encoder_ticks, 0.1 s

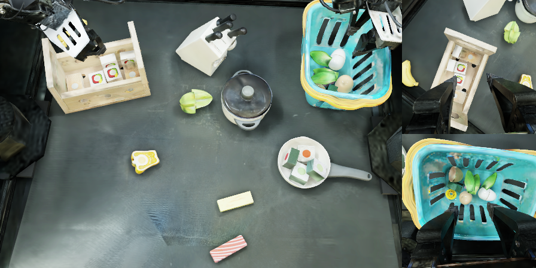R joints -56 -23 34 11 73 -62, 190 -294 170, -3 20 -98, 100 6 -1, 43. L joints 25 -35 41 9 55 -21, 140 235 202, 32 -38 -87, -75 -66 1, 45. Camera -298 15 826, 37 0 -93, 4 -100 2
1407,1790,2430,2174,2879,1347,43,2329,1648,2519,2154,2675,1813,45

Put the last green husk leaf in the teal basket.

done
